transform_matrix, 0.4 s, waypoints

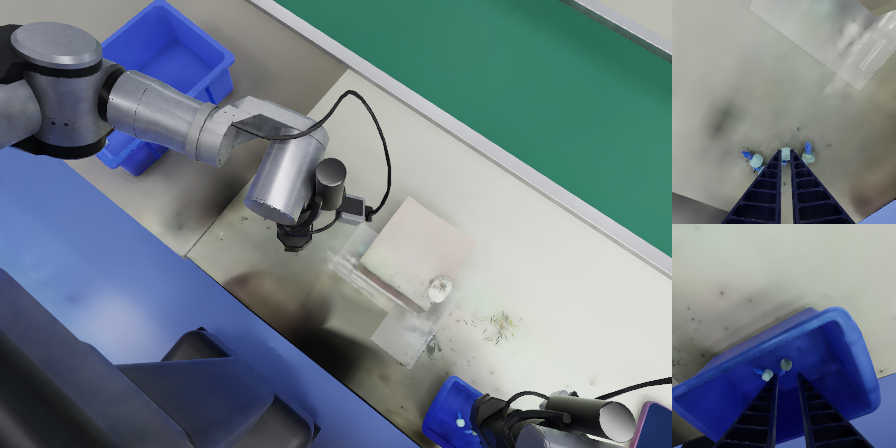R 236 -420 35, 0 0 -100, -40 -92 0, 22. L 326 21 19, 1 0 -100, -83 -56 -1, 11. Camera 196 -163 772, 23 17 -96, 61 -79 0
right matrix: 0.918 -0.396 0.001 0.236 -0.396 -0.918 0.004 -0.420 0.000 -0.004 -1.000 0.035; gripper: 0.022
left matrix: 0.564 -0.826 0.007 0.326 -0.826 -0.564 0.002 0.021 0.002 -0.007 -1.000 0.019; gripper: 0.011

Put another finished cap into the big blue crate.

right matrix: 0.918 -0.396 -0.001 0.236 -0.396 -0.918 0.005 -0.420 -0.003 -0.004 -1.000 0.082
left matrix: 0.568 -0.823 0.007 0.326 -0.823 -0.568 -0.001 0.020 0.005 -0.005 -1.000 0.071; gripper: 0.003
